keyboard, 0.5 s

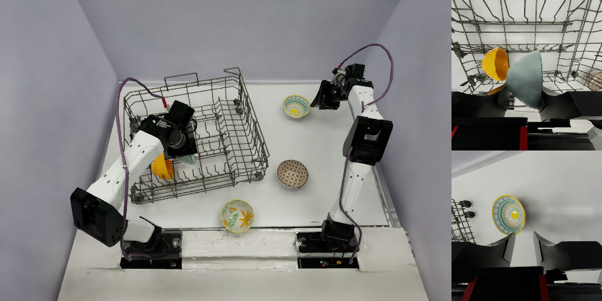R 391 871 727, -34 75 57, 91 41 1, 42. L -149 771 435, -3 90 43, 98 -7 21, 54. Camera 966, 0 87 50, 100 0 0

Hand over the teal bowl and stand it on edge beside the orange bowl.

R> a1 f1 L> x40
